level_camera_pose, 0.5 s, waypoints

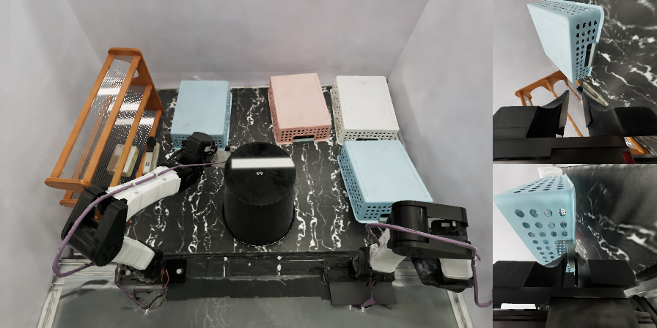R 414 863 311, 3 37 93, 0 93 -37, 15. L -200 808 550, -2 59 81, 0 81 -59, 25. Camera 940, -2 86 51, 100 2 0
R603716328503537593500593463015 L450702388498559581500581441025

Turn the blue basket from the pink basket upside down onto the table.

R602725326499552585499585448000 L450702388498559581500581441026
